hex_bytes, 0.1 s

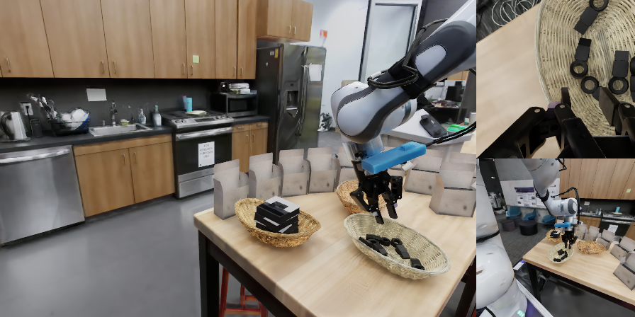R 380 340 585, 34 90 -25, -93 29 -23, 36. Camera 423, 0 31 95, 100 -1 0

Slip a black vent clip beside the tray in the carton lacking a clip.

81680484081F89C817945
